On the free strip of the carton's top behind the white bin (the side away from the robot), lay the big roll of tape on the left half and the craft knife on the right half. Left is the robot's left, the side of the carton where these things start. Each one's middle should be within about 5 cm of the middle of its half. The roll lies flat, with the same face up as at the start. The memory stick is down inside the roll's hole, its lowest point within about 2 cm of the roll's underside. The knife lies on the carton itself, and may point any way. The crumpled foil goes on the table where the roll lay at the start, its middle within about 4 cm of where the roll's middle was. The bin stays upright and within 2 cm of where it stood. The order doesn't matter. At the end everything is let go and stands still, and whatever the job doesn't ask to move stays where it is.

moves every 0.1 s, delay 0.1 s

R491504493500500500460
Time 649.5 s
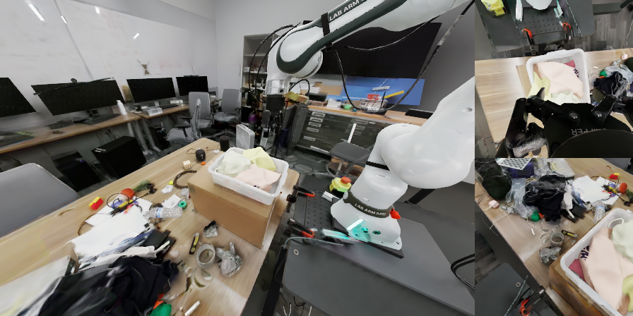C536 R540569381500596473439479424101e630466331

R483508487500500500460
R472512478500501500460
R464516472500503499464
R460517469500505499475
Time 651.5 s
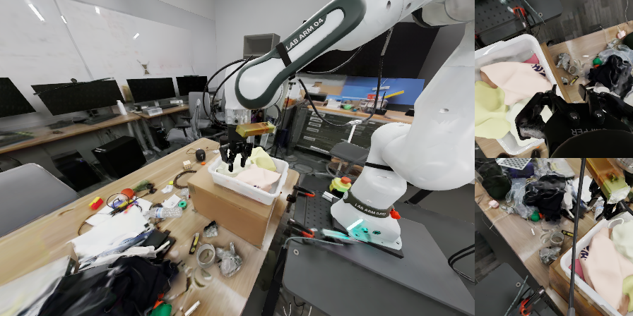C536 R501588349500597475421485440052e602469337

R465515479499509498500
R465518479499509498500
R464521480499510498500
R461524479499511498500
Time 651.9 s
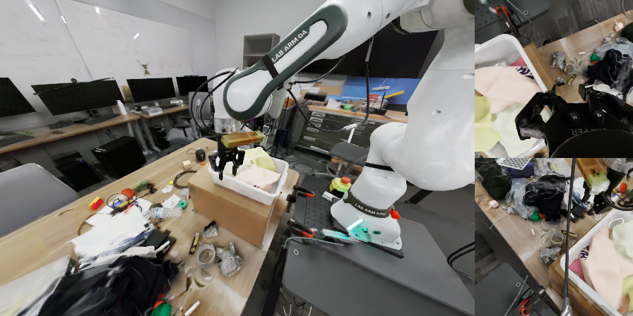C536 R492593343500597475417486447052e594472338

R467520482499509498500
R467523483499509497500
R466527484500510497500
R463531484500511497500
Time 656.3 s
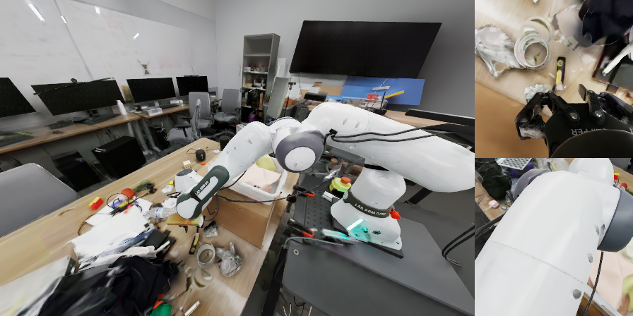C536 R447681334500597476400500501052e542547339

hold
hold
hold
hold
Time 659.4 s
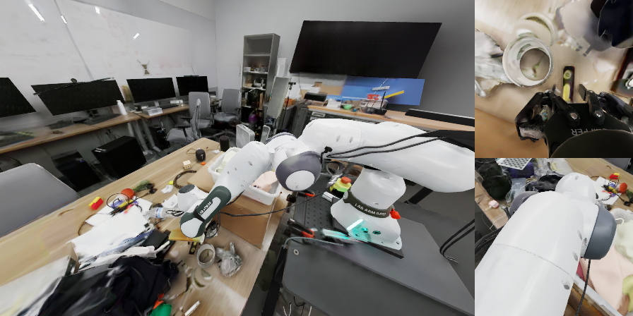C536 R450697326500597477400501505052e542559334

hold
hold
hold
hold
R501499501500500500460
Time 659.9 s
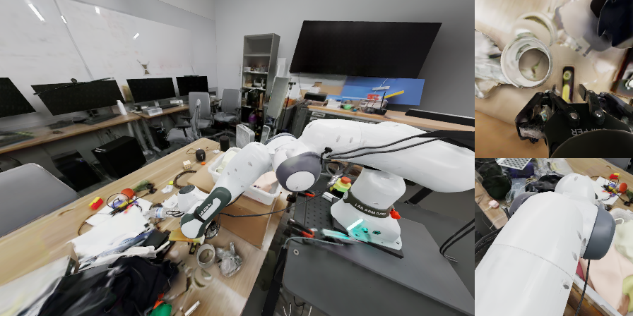C536 R450697326499597478400500505052e542559334

R501499501500500500460
R501499501500500499460
R501500501500500499461
R501500500500500499472
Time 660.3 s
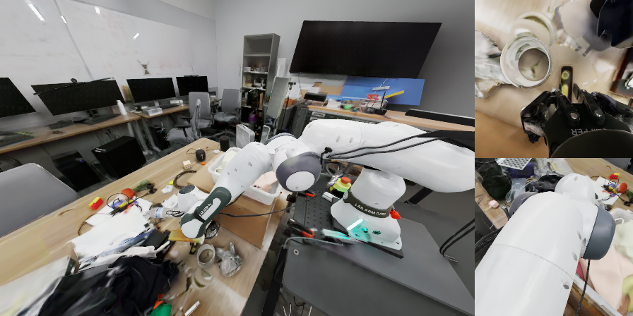C536 R450697326499597478400500505027e542559334

R501500500500500499473
R501500500500500499473
R501500500500500499473
hold
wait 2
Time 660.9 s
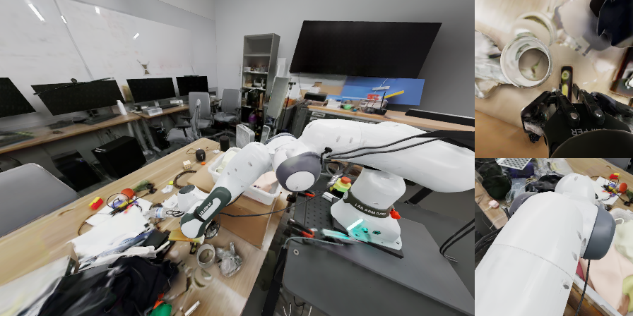C536 R450697326499597478400501506027e542559334

hold
hold
hold
hold
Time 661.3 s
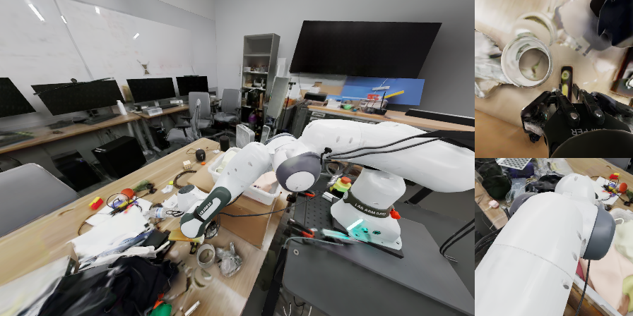C536 R450697326500597478400501506027e542558334

hold
R501492502
R501484504
R501464509500495500490
R501445513500492500490
R503429516499484500490
R506420517499478499490
R508418519498474498490
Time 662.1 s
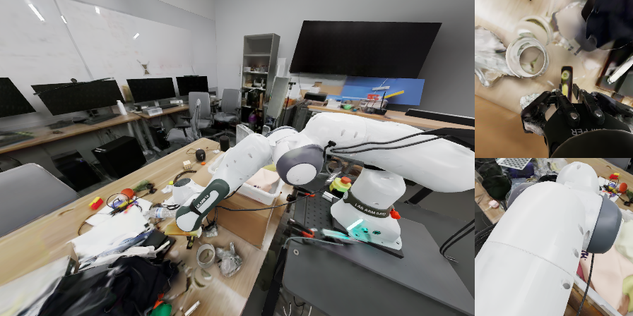C536 R446683330500598479400499496027e542550335

R509421519498472498490
R506426518498470498490
R504430517498470499490
R501432516498470499490
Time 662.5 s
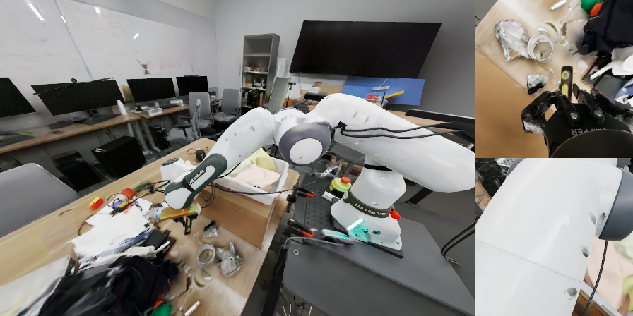C536 R444661336508598481405502470027e543538338

R496433516497470500490
R495435520497470500490
R495436524496470500490
R498440531496470501490
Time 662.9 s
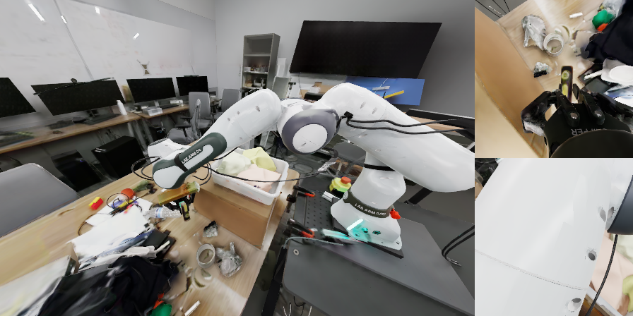C536 R442642343514598485417504445027e544532340

R501444537496469501490
R507451544496469501490
R513456549496469501490
R517467548496475501490
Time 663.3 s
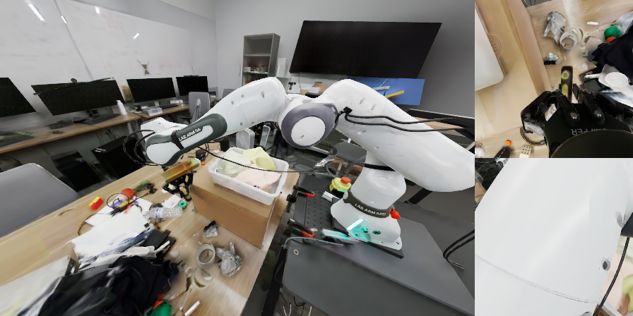C536 R443627357518598489435504424027e545529345

R519475544496480500490
R521480540496484500490
R517486526496487500490
R520489525497490500490
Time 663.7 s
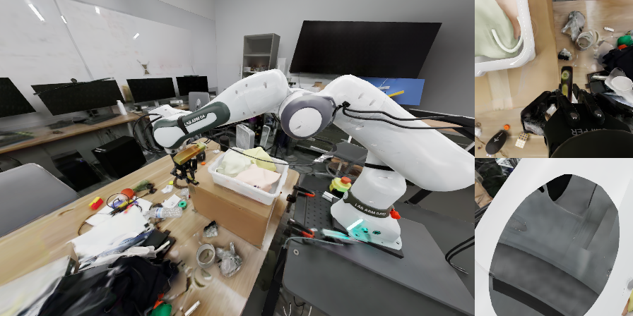C536 R447622372520598491446503416027e547527350

R523490527497492500490
R527490532497494500490
R523491526497495501490
R523491529497495501490
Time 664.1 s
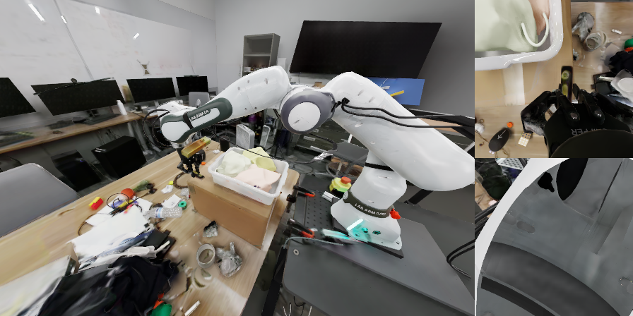C536 R452621381521597491448503415027e548525354

R524491530498495502490
R525492535498495502490
R521492526498495502490
R521492528498495503490
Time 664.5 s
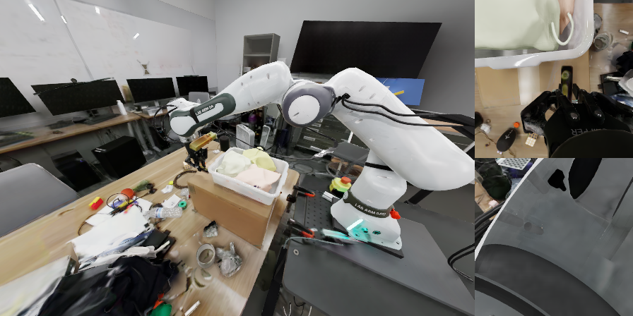C536 R457620392522597490448503415027e551522358

R521492530498495503490
R524493534498495503490
R520493527498495503490
R520493528498495503490
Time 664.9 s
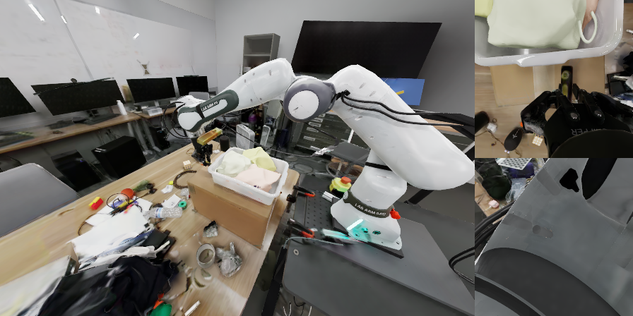C536 R462619402522597490448503415027e553520362

R521493530498495502490
R523493534498495502490
R519493526498495502490
R520493528498495503490
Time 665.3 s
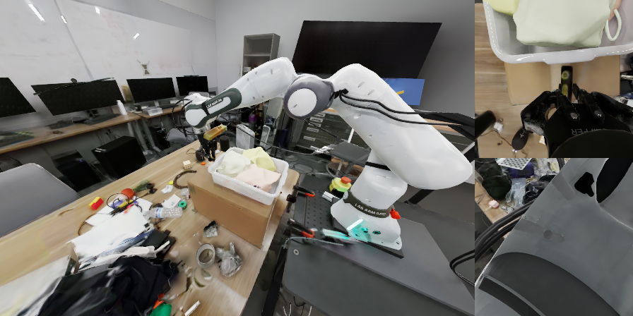C536 R468619413522597490448503415027e555519365

R520492530498495503490
R522492535498495502490
R517493526498495502490
R516500525498495502490
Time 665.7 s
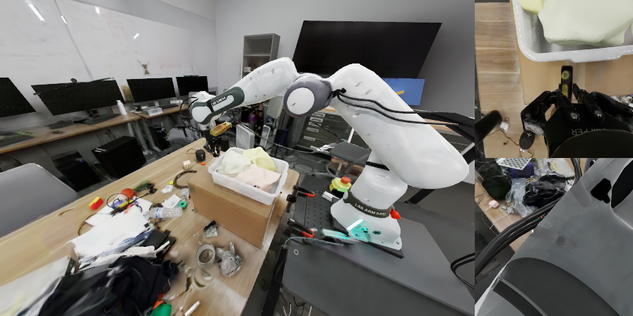C536 R473618423522597490448503415027e557519369

R514507522498495502490
R510508516499495502490
R507516512499495502490
R503521507499495503490
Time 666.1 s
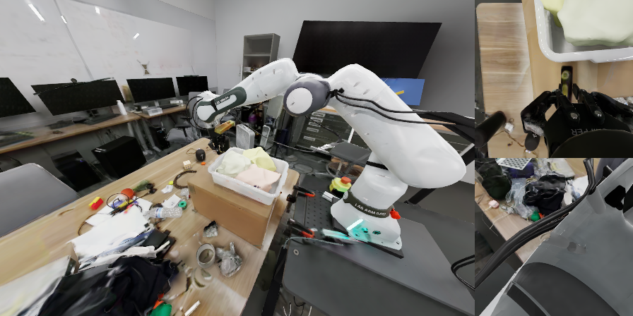C536 R477619428522597489448503415027e558520371

R500523505499495503490
R500519503499495503490
R499516503499495503490
R499513503499495503490
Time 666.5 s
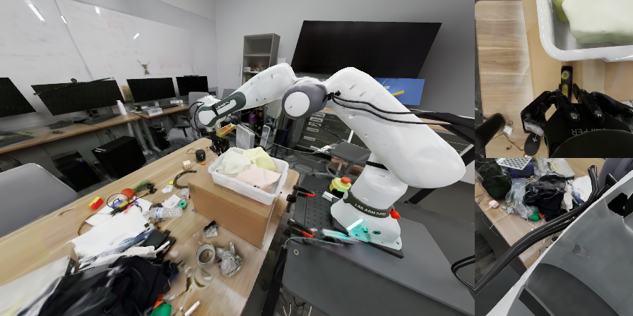C536 R478625429523597489448503415027e558522372

R498511503499495504490
R498511503499495504490
R498512503499495503490
R499512502499495503490
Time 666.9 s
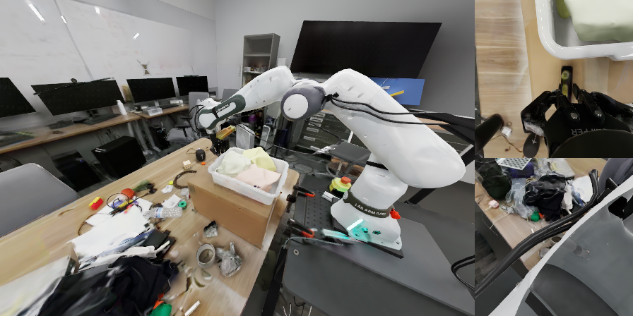C536 R478628429523597489448503414027e557524372

R499511503499495503490
R498508503499495504490
R498505503499495504490
R498503503499495504490
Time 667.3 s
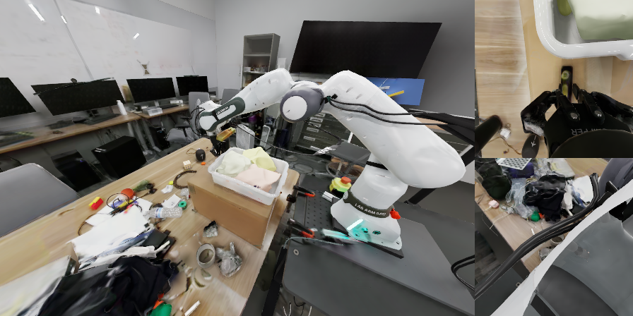C536 R478630429523597489449503414027e557525373

R498502502499496503490
R499501502499496503490
R499501501499497503490
R500501499499498502490
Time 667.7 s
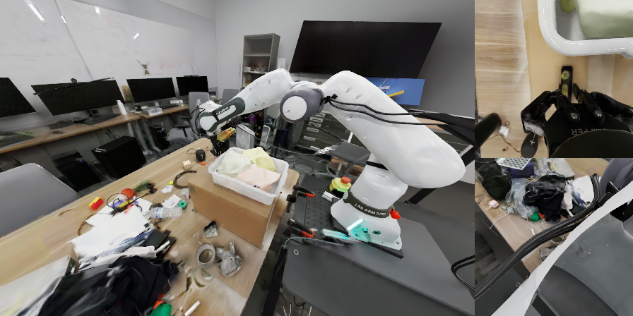C536 R478631430521597490450502413027e557525373

R501500497
R501499497
R501499497
R501499497
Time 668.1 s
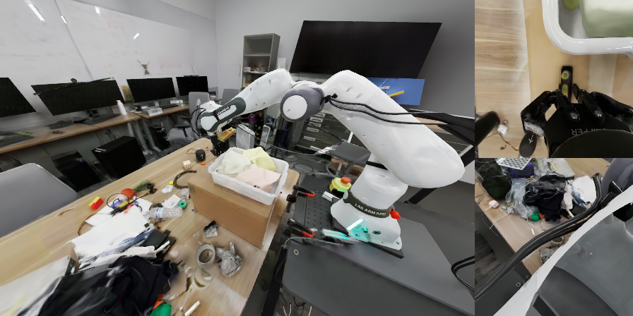C536 R478631430520597490452501412027e558524373

R501499497
R501499497
R501499498
hold
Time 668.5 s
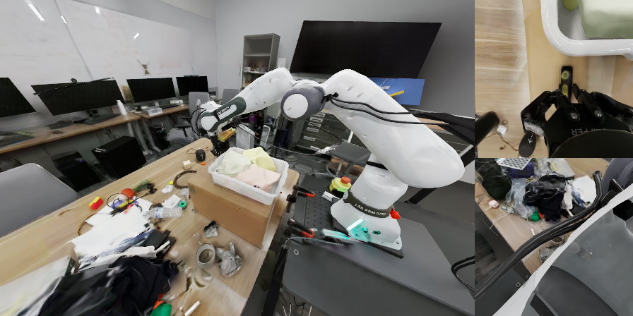C536 R478631430520597490452500412027e558524373

hold
hold
hold
R500499501500500500516
R500499501500500500516
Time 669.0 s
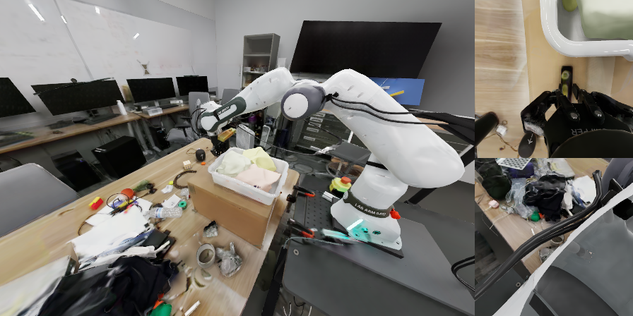C536 R478631429520597490452500412027e558524373

R500499501500500500516
R500499501500500500510
hold
hold
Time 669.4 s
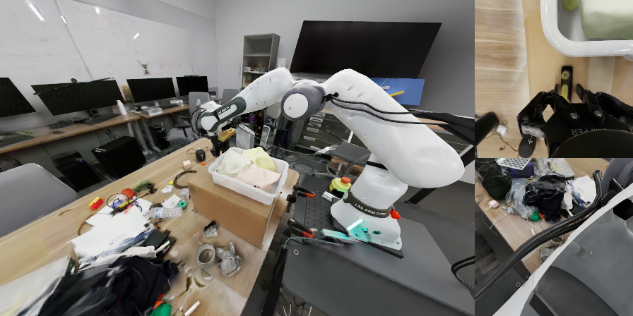C536 R478631430520597490452500412043e558523373

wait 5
R500488500
R500476500
R495461488
R491449476
R485461463
R483477454
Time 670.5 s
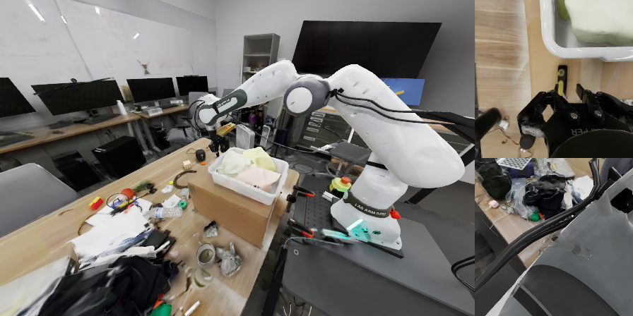C536 R475619426519598490453500412043e558518371

R483494449
R488504459500502498500
R488507462500503498500
R486507463500503499500
